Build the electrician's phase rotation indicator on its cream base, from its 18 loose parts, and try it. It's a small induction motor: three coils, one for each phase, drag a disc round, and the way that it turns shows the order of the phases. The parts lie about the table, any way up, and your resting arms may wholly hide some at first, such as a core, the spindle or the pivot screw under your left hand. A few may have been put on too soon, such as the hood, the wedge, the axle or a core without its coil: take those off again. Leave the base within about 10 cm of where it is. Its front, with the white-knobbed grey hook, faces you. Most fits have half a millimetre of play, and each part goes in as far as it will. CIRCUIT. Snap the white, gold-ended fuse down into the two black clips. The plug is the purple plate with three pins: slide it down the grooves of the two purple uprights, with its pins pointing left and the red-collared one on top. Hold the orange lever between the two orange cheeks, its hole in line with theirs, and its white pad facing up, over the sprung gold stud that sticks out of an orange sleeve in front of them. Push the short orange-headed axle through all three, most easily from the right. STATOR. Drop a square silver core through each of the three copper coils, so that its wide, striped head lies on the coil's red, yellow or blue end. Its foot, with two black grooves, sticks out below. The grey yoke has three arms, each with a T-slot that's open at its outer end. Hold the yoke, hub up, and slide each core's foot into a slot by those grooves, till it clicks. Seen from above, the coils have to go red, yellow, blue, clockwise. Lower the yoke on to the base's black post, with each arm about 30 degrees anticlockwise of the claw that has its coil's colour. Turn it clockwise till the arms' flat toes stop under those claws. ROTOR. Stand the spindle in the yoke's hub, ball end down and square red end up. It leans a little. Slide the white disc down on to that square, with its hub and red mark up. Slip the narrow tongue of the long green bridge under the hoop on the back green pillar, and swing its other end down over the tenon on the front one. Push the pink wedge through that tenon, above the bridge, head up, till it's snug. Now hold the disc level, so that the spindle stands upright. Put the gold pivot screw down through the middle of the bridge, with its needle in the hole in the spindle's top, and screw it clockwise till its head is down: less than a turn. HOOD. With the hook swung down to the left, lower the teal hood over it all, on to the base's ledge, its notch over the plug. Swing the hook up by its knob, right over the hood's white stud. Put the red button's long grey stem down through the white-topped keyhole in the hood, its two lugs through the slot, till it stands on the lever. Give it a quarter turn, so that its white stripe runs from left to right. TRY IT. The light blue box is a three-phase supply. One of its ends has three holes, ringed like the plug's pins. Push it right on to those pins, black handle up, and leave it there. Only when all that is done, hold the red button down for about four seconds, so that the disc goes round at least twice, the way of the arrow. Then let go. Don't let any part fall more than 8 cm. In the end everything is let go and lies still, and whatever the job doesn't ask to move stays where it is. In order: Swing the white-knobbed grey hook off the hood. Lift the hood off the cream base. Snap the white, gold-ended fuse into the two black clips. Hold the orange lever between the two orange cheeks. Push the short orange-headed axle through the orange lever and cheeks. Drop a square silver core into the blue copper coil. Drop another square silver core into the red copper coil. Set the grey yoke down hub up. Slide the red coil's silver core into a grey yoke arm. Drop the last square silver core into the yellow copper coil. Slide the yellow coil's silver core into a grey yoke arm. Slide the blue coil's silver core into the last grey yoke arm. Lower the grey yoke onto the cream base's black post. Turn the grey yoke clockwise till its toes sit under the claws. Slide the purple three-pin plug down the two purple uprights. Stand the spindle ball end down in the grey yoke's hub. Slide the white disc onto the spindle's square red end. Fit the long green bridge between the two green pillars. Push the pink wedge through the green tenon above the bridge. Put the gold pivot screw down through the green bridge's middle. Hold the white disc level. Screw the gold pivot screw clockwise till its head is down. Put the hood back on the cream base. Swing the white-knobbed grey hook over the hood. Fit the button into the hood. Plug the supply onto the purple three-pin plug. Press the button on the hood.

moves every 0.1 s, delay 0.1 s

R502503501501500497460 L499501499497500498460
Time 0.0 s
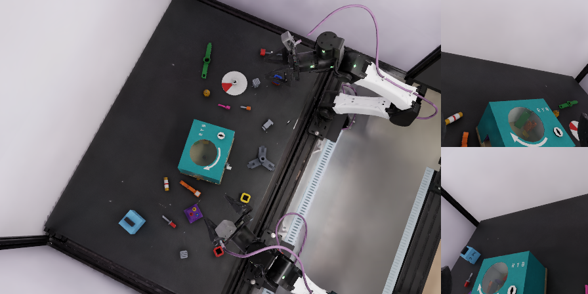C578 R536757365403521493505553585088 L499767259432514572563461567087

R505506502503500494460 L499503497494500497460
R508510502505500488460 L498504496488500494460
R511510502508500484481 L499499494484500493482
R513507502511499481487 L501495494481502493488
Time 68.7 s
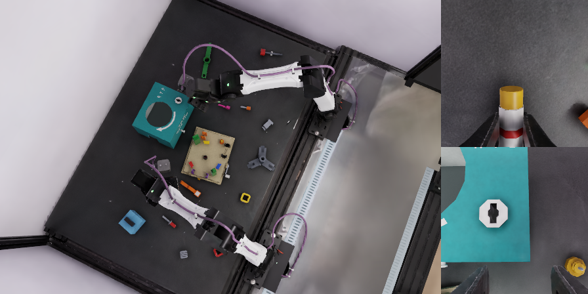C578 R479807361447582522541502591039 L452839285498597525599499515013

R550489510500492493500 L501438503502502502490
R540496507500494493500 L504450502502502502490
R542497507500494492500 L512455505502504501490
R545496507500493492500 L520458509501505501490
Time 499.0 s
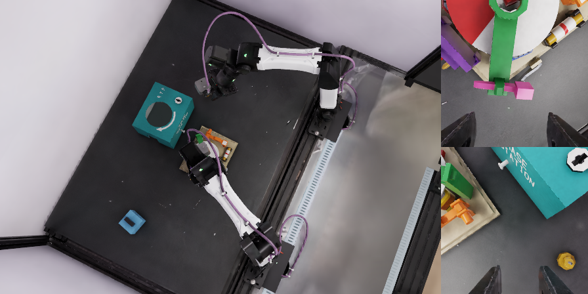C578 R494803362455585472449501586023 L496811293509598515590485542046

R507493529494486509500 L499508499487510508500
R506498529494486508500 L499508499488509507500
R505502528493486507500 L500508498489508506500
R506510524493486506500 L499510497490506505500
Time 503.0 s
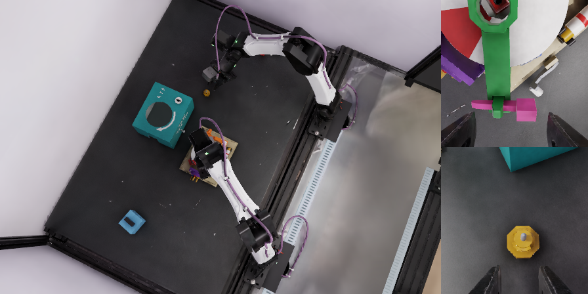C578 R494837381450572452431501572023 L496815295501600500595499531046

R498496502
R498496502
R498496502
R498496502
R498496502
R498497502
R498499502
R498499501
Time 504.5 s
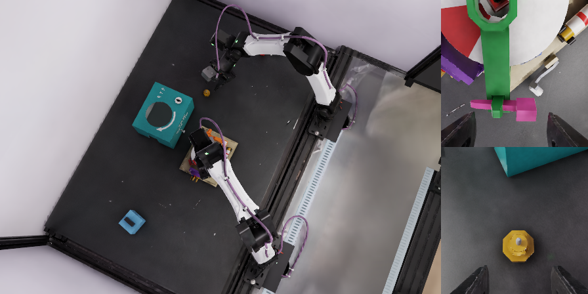C578 R492836381448571453431497572039 L497816294501600499595499531046

R492518492 L500505501
R493521493499502498500 L500506501
R495523494498502497500 L500505502
R497526495498502496500 L499504503
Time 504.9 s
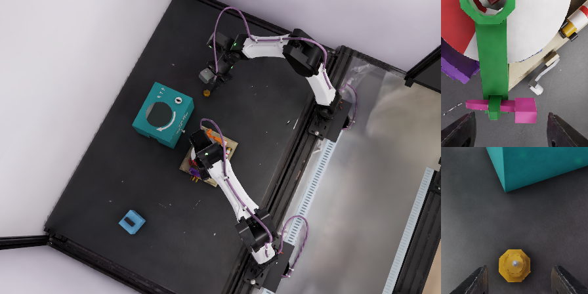C578 R489835379446570453430494571039 L497817293502600498595499531046

R498529495498502495500 L499503503
R498531494498502494500 L499504503
R498532493498502494500 L499504502
R498530495498502494500 L499504502
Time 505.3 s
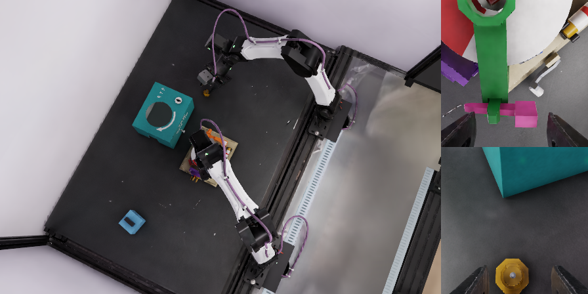C578 R488836378446569452430494571039 L497818294502600499595499531046

R500527498498503494500 L499503502
R501525500499503495500 L499502502
R501523500499503495500 L499501502
R501522500499503495500 L499501502
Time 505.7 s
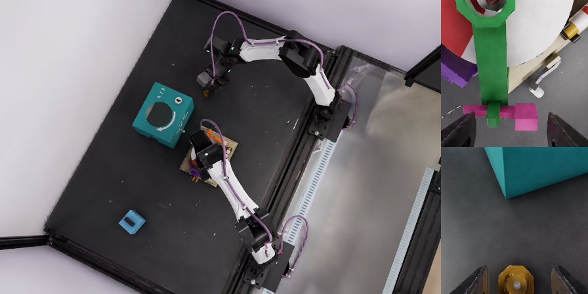C578 R487838377446569452430495571039 L497818294502600499595499531046

R502523500499503495500 L499501502
R503521500499502495500
R503516499500501496500
R503509499
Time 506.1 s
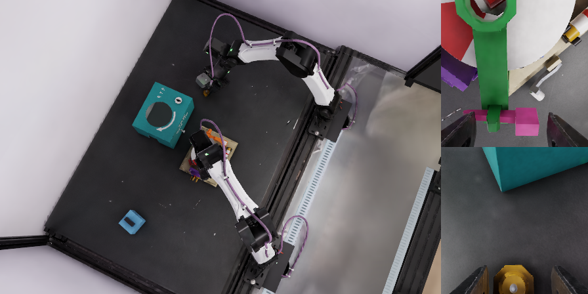C578 R487842377448571452431498572039 L497819294501600499595499531046

R502503499
R502501499
R503501499
R503501499
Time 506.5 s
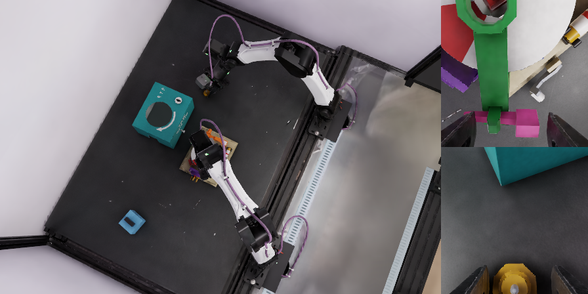C578 R487843377448572453431498573039 L497819294501600500595499531046

R502500499
hold
hold
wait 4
R500499500500500500461 L500499500500499501478
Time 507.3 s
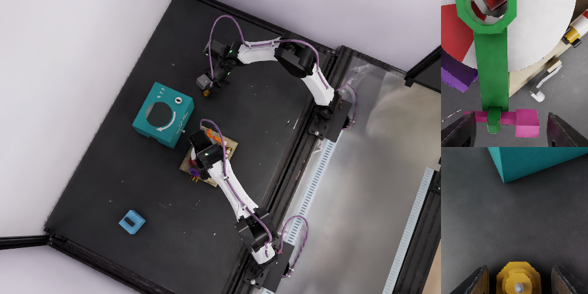C578 R487844377449572453431499573039 L497819294501600500595499531046

R500499500500500500461 L500499500500499501478
R500499500500500500476 L500499500500499501485
R500499500500500500476 L500499500500500500494
R500499500500500500476 L500499500500500500494
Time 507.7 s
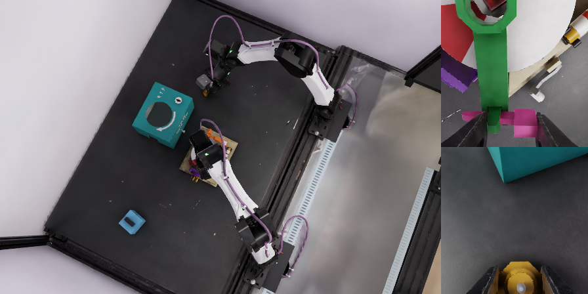C578 R487844377449572453431499573025 L497819294501600500595499532031

L500499500500500500494
L500499500500500501504
hold
L500499500500500500514
L500498500500500500514
R501491500 L500491500500500500512
R501482500 L499483500
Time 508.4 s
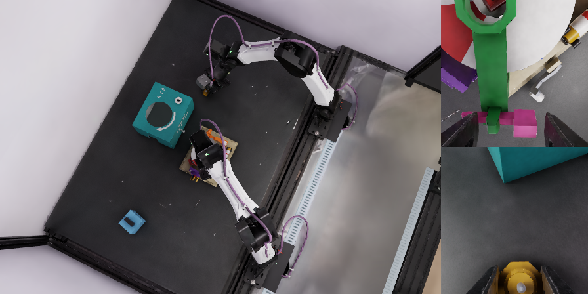C578 R487844377449572453431499573025 L497819294501600500595499532043

R504473495497502498490 L499469501
R506464490494504497490 L499456502
R507454484489508495490 L499451501
R509449479485511493490 L501453497
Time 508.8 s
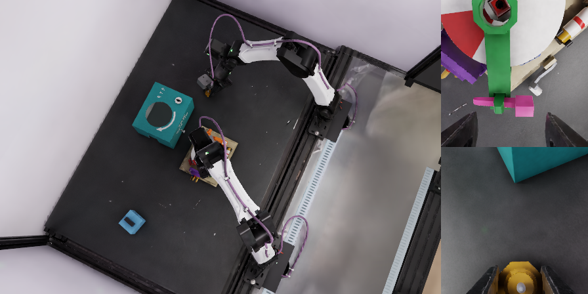C578 R490839375451573452433505574025 L496809296499600503595500531044

R511451474482513490490 L503464494501498501500
R514456472478514487490 L503473493504497503500
R516462471476514485490 L503477494509495506500
R517465472475514483490 L501471497515494509500
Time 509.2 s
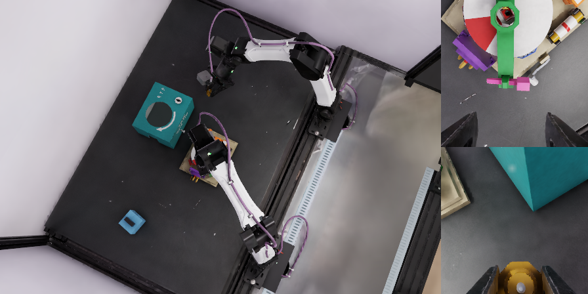C578 R492828370451571449443518580025 L496800295497600505594501533044

R516466473476514483490 L499467500521492511500
R515464473476514483490 L496467506524492512500
R513461474477514484490 L496472511526491512500
R512459474477514484490 L495475516526492511500
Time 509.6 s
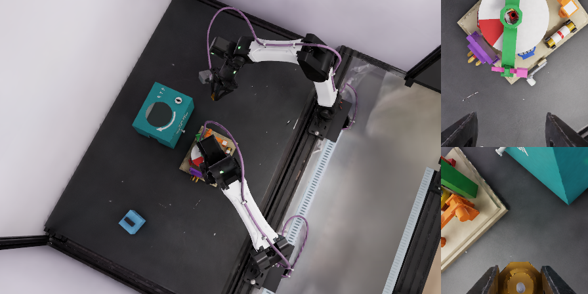C578 R498821363457569442462545581025 L498790292486596524591504541044

R511458476477514484490 L497477521528492510500
R510457476477514484490 L498476524529492509500
R509456477478513484490 L500477526530492508500
R509456477478513484490 L502477528531492507500
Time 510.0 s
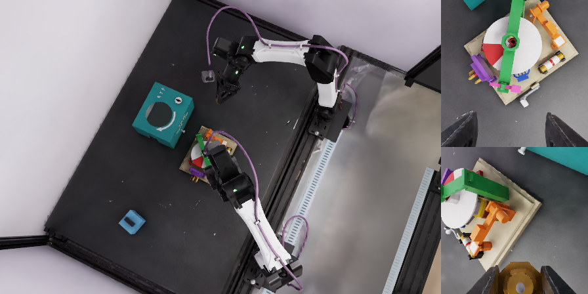C578 R502813357461566436484564575025 L501786293476587543588501547044

R509455476479512483490 L502478530532492506500
R510456476479512483490 L502479530533492505500
R511455476479512482490 L502478531534492504500
R512456476479512482490 L503477531535492503500
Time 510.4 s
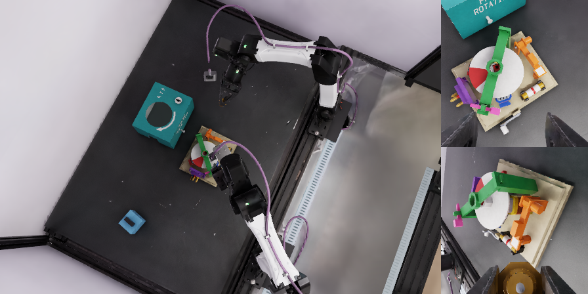C578 R504806352464563431502575567025 L504785297471576559586493551044

R512455475480512481490 L504475531535493502500
R513455475480512481490 L504475531536493501500
R513453474480511480490 L504474530536494500500
R515453473480511480490 L505474530537494499500
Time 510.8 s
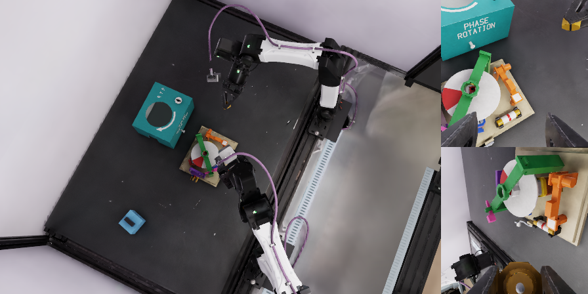C578 R508798346467559426525581553025 L509785302468559574583480552044

R515451473481511479490 L506472529537495498500
R517450471481511479490 L507470528537496498500
R516452473483509481490 L507468527538496497500
R516455475485508484490 L508467525538497496500
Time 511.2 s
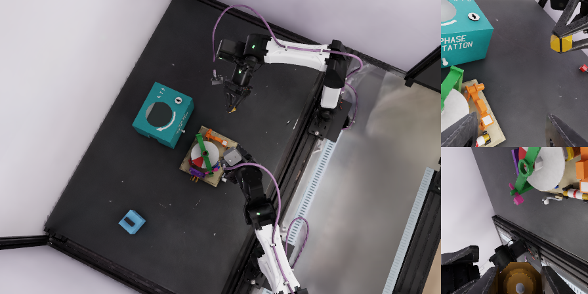C578 R512788339471555422547579539025 L513786307467540586580464547044

R511466483488506489490 L510467525538497495500
R507475489491504493490 L511467525538498494500
R503482494494502497490 L510471525535498494500
R501484495495501500490 L508473522532499494500
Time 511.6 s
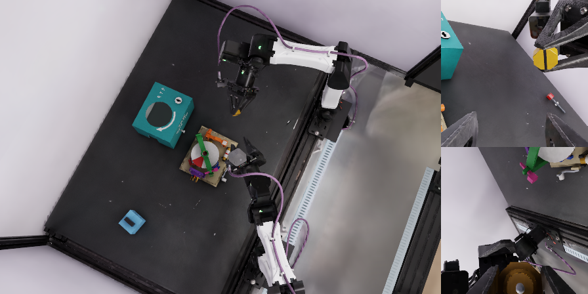C578 R515782335473553420558575530025 L518784314468517593577448536044

R500485496496500502490 L504471519528498496500
R500485496496500502490 L502470517523498497500
R500486496497499503490 L499473514518498499500
R501490497497499502490 L496478512513499500500
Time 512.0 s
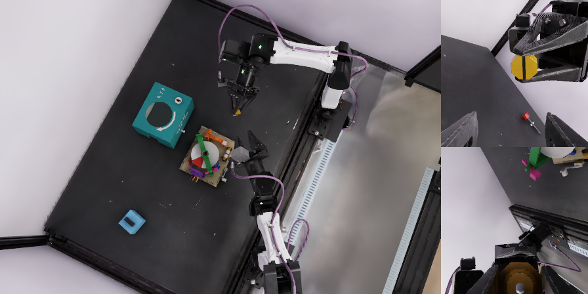C578 R515780335473551419559575528025 L521783319468502595574438526044

R501495498 L494480512510499501500
R501498499 L493481513508499501500
L494480514508499501500
L493478515508499501500
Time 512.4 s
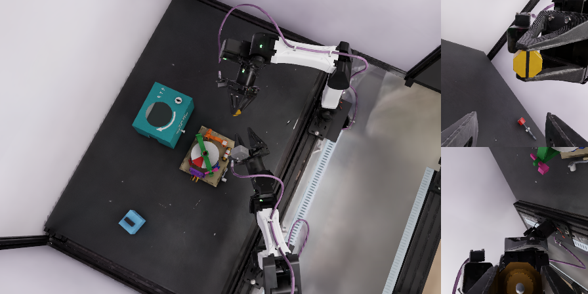C578 R515778334473549417559577526025 L520783322468499595574437524044

L494478512508499501500
L494479509508499502500
L494480507507499502500
L495481507507499502500
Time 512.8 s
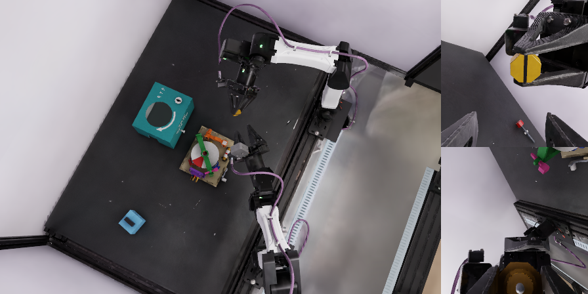C578 R515778334473549417559577526025 L520782323468498595574437524044

L494482507507499502500
L494481507507499502500
L495483505506499501500
L497487502505500501500
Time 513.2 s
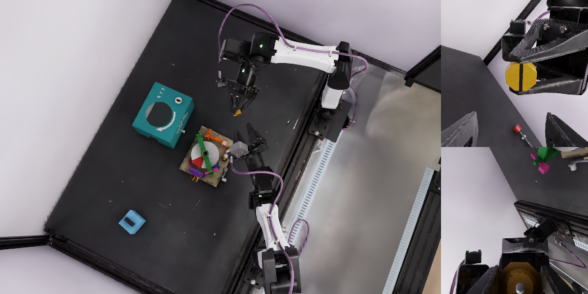C578 R515777334473549417559577526025 L519780325468495594574436522044

L499493501
hold
hold
L501502501
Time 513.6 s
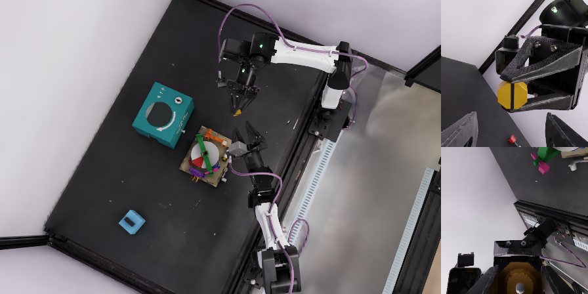C578 R515777334473549417559577526025 L518777325467491594574436520044

L501502500
L501502500
L501502500
L501502500
L500502500
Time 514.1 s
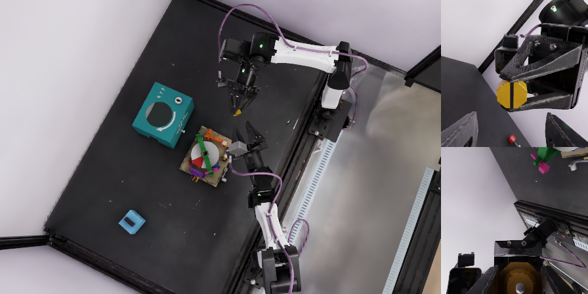C578 R515777334473549417559577526025 L519777325467491594574436520044

L500502500
L500502500
L500502500
L500502500
L500502500
L500502500
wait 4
